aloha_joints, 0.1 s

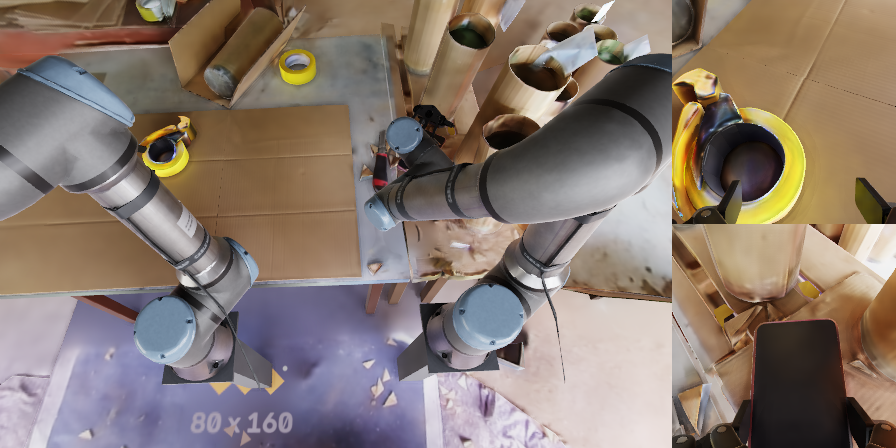R joints -53 -99 -138 -21 57 69, 506 -278 58, 47 -34 -82, -59 -81 0, 75. L joints -37 -107 -113 -71 55 125, 490 483 82, 27 -58 -77, -91 -42 0, 88. Camera -159 -20 928, 45 -1 -89, -4 -100 -1
[-0.642, -1.869, -1.972, -1.248, 0.968, 2.176, 1.00, -0.929, -1.735, -2.417, -0.359, 0.988, 1.209, 0.85]

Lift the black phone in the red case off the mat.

[-0.642, -1.869, -1.972, -1.248, 0.968, 2.176, 1.00, -0.929, -1.735, -2.410, -0.363, 0.999, 1.195, 0.40]
